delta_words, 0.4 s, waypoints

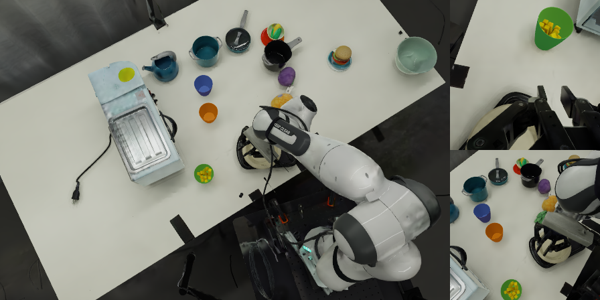R 74 1238 271, -53 81 -26, -65 -19 74, 25. Camera 1389, 0 98 22, 100 0 0

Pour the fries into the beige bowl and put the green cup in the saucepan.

R left 100 down 20 near 15 tipnear 17 cw 15 tipright 5 open 1
